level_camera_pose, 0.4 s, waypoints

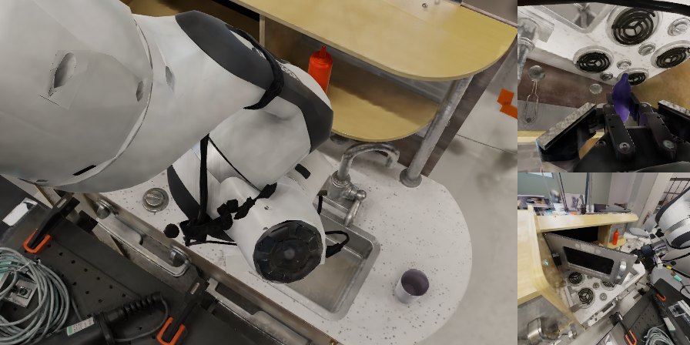R -8 695 400, -11 72 68, -99 -4 -12, 25. Camera 913, 0 87 49, 100 0 0
R498674350489572568401496488025

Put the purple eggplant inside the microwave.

R480657384497554584406469516000
